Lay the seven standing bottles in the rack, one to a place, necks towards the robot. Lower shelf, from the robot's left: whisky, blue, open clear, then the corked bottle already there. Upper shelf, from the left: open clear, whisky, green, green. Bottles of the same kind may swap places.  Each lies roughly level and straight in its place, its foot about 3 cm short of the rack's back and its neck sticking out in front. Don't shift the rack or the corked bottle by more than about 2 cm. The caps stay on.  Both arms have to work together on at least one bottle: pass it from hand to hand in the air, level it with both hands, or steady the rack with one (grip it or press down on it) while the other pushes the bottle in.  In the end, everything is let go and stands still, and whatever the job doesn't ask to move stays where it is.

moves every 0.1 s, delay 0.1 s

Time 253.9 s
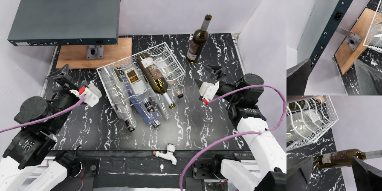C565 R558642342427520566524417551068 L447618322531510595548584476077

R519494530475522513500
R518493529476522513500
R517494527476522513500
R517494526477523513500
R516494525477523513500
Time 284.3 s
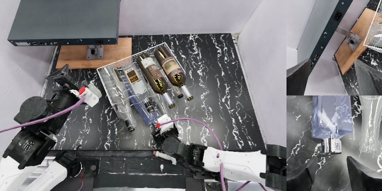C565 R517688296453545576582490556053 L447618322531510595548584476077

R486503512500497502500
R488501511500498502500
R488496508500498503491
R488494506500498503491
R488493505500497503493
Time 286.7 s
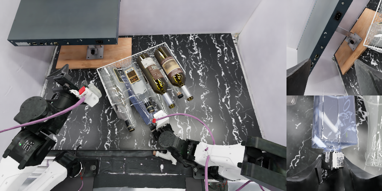C565 R513690300453545576583492555034 L447618322531510595548584476077

R497500499498512497490
R498498499497511496490
R499497498496510496490
R499495498497508497490
R498494498498506498490
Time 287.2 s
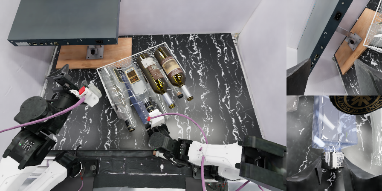C565 R509689299460548578587493549034 L447618322531510595548584476077

R499494500499505498490
R500495501500504499490
R501495501501504499490
R501495501501503499490
R501495501501503499490
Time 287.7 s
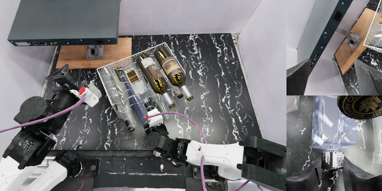C565 R509688299462550578588493547034 L447618322531510595548584476077

R501495501502503499490
R501496501502503500490
R502496502502503500490
R502497502
R501497502
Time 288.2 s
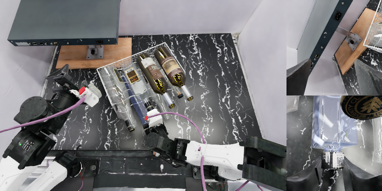C565 R509688299463550578588492546034 L447618322531510595548584476077

R501498502
R501498502
R501498502
R500498502
hold
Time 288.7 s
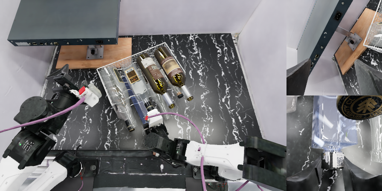C565 R509688299465550579589491545034 L447618322531510595548584476077

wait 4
R498499501
R498500500
R499501500
R499500500500499501520
R499501500500500501520
R499501500500499501519
R500504497
R501507496498497498500
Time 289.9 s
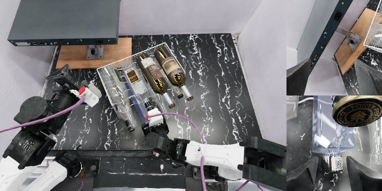C565 R508686300465546581590493543052 L447618322531510595548584476077

R502508495497497497500
R502508495497497496500
R502508495497497497500
R502508495497497497500
R503508496498498497500
R504507497498499497500
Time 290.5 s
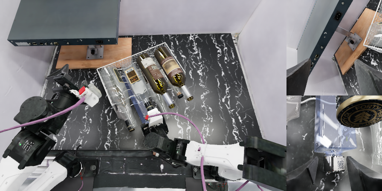C565 R508686299463547580589494544052 L447618322531510595548584476077

R504506498499500497500
R504505499
R503503499
R502502500
R502502501
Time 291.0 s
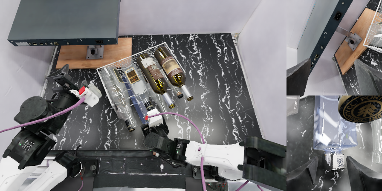C565 R508687299464549579589492545052 L447618322531510595548584476077

R501501501
hold
hold
hold
hold
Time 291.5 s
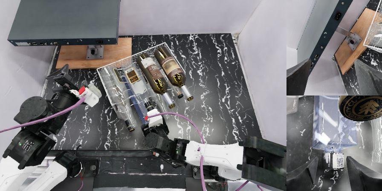C565 R509688299464550579589492545052 L447618322531510595548584476077

hold
R506498497500501500500
R510497494500503499500
R516491485500504499500
R518482477501504500500
R520474470502504501500
R524473468502505501500
R522473467501506500500
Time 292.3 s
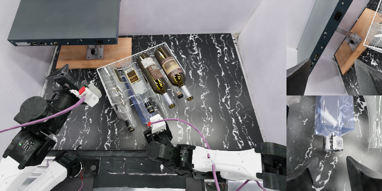C565 R513683289464550579588492546052 L447618322531510595548584476077

R518470467501506499500
R510465470502505501500
R507463472502505502500
R508472483502504501500
R507479491502504501500
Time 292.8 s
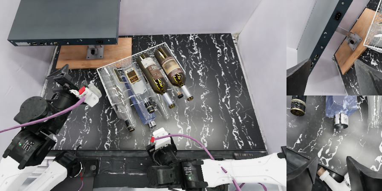C565 R513675276463551578588492547052 L447618322531510595548584476077

R506485498502503501500
R502485497502502501500
R499484498502501503500
R498484499502501503500
R499487502503502503500
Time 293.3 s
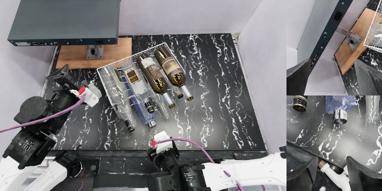C565 R515673273465552578588491546052 L447618322531510595548584476077

R499488502503502503500
R498487502503502503500
R498487501503501503500
R498489501502501503500
R499492501
